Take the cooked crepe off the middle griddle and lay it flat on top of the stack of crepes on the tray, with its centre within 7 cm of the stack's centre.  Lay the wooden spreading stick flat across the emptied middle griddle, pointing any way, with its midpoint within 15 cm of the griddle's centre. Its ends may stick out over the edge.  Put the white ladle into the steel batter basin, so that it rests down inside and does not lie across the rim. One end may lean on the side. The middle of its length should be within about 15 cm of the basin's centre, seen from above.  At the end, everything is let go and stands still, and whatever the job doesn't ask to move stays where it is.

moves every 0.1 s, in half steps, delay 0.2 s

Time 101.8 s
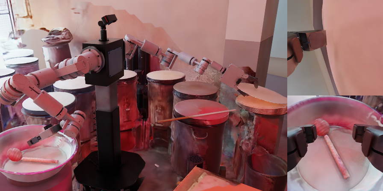C520 R340706613429555545554501584101e358595541 L717673741582551475452586515028e560614818

L486488503502500512510e500502483
L483494500499498509517
L475500501502500510517
L476500509503500509505
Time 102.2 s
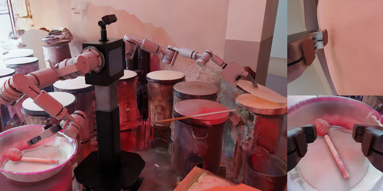C520 R340706613429555545554501584101e358595541 L713672742577559476443581518065e561609816

L477496506503500509500e499510492
L482498504502500506500e498524488
L480502499498500505500
L475506507501500508500
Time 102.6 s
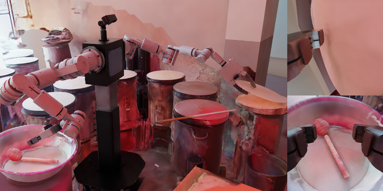C520 R340706613429555545554501584101e358595541 L708671744573564478439577519071e561609816

L476502509503500508500e497516497
L475500507502500506500e496524495
L471506502500500506500
L481502505
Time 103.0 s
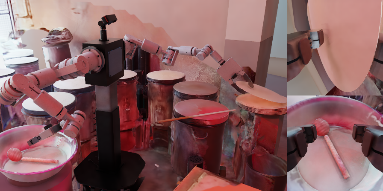C520 R340706613429555545554501584101e358595541 L703672746570568478435573520069e561612816

L481502507501500504500
L477504506502500506500e498512501
L475502507502500506500e496516501
L472504506
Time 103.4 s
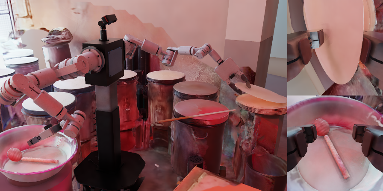C520 R340706613429555545554501584101e358595541 L698674747567571480432570521071e560614818

L473504508500500504500
L481504507
L483500506501500504500
L477502506
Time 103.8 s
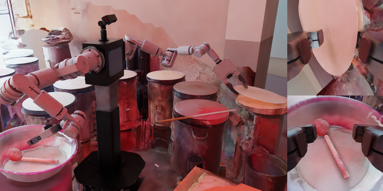C520 R340706613429555545554501584101e358595541 L693674748565573480430568522069e559616819

L473504508e493526511
L473504508501500502500e493528509
L473506508
L481502505
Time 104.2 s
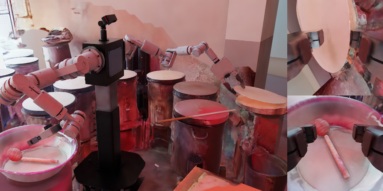C520 R340706613429555545554501584101e358595541 L687675750564575480429566522070e559618822

L479504508501500502500
L476504509
L476504509
L473504508
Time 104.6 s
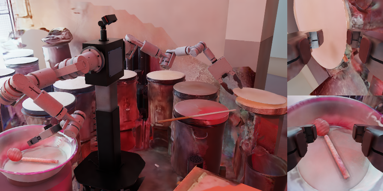C520 R340706613429555545554501584101e358595541 L683675751563575481428566522071e558621824

L473504508501500502500e493518509
L481504507e494516502
L473472508499500498500
L461442510499500496500
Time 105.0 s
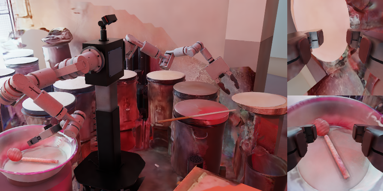C520 R340706613429555545554501584101e358595541 L678676753562576481427565522069e557624828

L472414510497502492531
L483396506496502489532
L489388504496500489511
L487390505498500488500
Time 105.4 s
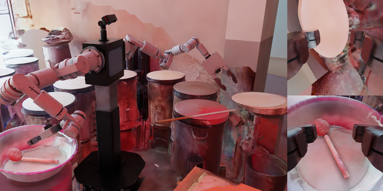C520 R340706613429555545554501584101e358595541 L671660754566572479431569522102e556622832

L489390504498500488500
L489394504496500489500
L490412502497500491500
L492434503498500494500e504488488
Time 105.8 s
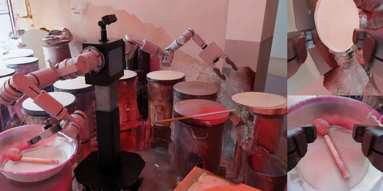C520 R340706613429555545554501584101e358595541 L669638755571566478437575520101e557616833

L496466501e503500486
L500490496
hold
hold
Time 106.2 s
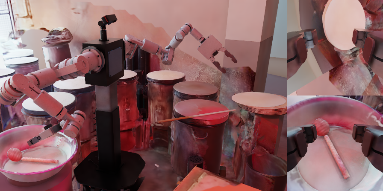C520 R340706613429555545554501584101e358595541 L668629756573564477438577519101e558614833

hold
R511500500499502498500e498498501
R546500502496506495500e500504500
R588496506491514493500e501516497
R628488510487520488500e503522497
R654474513486526484500e503530497
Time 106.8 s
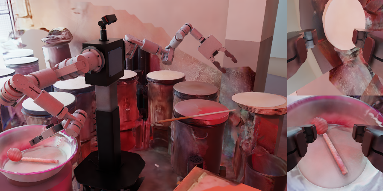C520 R349705613433558547559503581101e358597541 L668629756573564477438577519101e558614833

R670454516487530483500e505536496
R668430521491532482500e509544497
R661412521493530481500e511546496
R639396525498530482500e516548496
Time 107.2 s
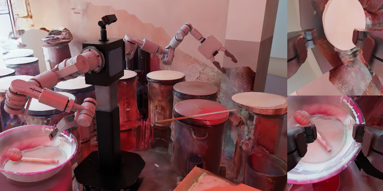C520 R383696617452570553576503565101e360604540 L668629756573564477438577519101e558614833

R620392520501528480500e512548498
R590390518504524482500e513544500
R563398515503520484500e515540499
R542414510504516488500e515534499
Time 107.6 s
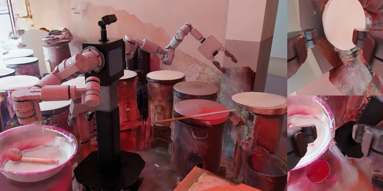C520 R407673622472574561588494548101e362613540 L668629756573564477438577519101e558614833

R526438507505512490500e511526500
R514464503502506495500e506516500
R504486500e506506498
hold
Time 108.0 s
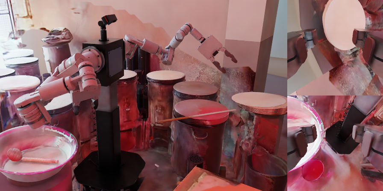C520 R414659623483574565591487539101e364618539 L668629756573564477438577519101e558614833

hold
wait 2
R511506502500504500500e496502501
R540520509500514500500e503512501
R578538514498524501500e515526501
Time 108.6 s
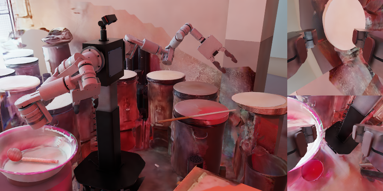C520 R415659623484574565591486539101e365620539 L668629756573564477438577519101e558614833

R615552522498534501500e526538501
R646564525499544503500e534550505
R671570529503552501500e538560510
R688570531506556500500e538568516
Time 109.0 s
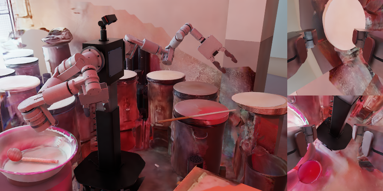C520 R439670627500575566598488513101e370627540 L668629756573564477438577519101e558614833

R699564531508558499500e542572521
R703554531514560497500e544576526
R702540534519558493500e538578535
R692524534521556492500e538574539
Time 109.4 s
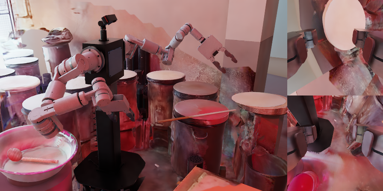C520 R482683632531571563594487468101e378641544 L668629756573564477438577519101e558614833

R679506534524552491500e539570541
R662488534527544488500e534566545
R636478533527538488500e527558545
R613470529526532488500e523548540
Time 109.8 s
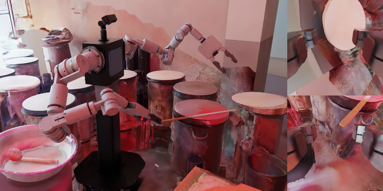C520 R522685637560557556573490432101e385655552 L668629756573564477438577519101e558614833

R586468526522524490500e519538535
R558474519519518493500e512528527
R532484512511510496500e506518517
R511494507e503508508
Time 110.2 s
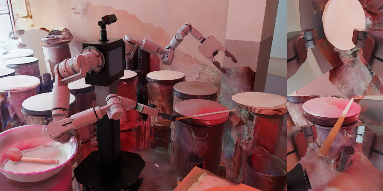C520 R541679641574543551557499418101e389663559 L668629756573564477438577519101e558614833

R503498503
hold
hold
hold
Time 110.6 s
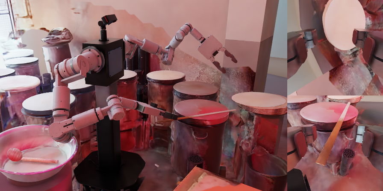C520 R542678642575542551556500417101e391666562 L668629756573564477438577519101e558614833

R514522510e505512513
R542566533501500497500e518532538
R546576543e520536544
R519546527e511520524
R503510509
hold
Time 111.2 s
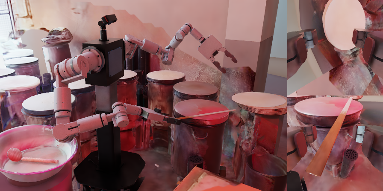C520 R549690649575541551556500417101e393670566 L668629756573564477438577519101e558614833

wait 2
R500500500500500500492
R500500500500500500492
R500500500500500500484
R500500500500500500484
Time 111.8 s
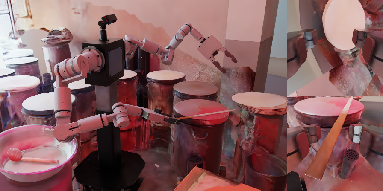C520 R549690648575541551556500417096e393670567 L668629756573564477438577519101e558614833

R500500500500500500484
R500498500500500500484
R500500500500500500485
R500500500500500500484
